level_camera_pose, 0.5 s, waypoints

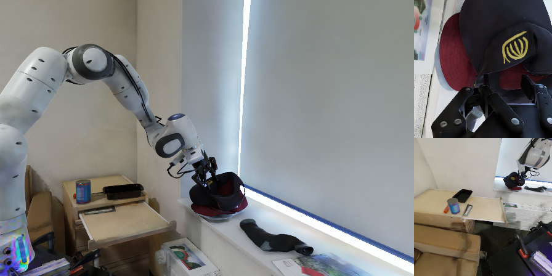R 29 339 1176, 42 85 33, 56 -52 64, 51. Camera 531, 0 12 99, 100 -3 0
R507585544542585533556448564051

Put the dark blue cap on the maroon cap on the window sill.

R496558535540586532557449564085
